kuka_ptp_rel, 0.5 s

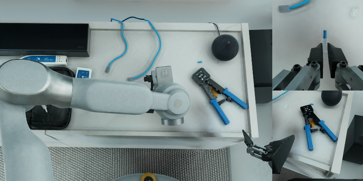R joints -119 71 72 137 26 -28 -34, 308 -319 161, 80 25 -55, 30 -95 0, 98. L joints -23 -76 78 -103 -150 -11 -77, 432 -21 64, 34 5 -94, 13 -99 0, 10. Camera 156 47 1091, 27 0 -96, 2 -100 0

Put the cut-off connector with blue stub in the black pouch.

L: PTP_REL {A1 -4.45, A2 13.17, A3 3.54, A4 -6.82, A5 4.27, A6 16.17, A7 8.77}
L: GRIP(0.0)
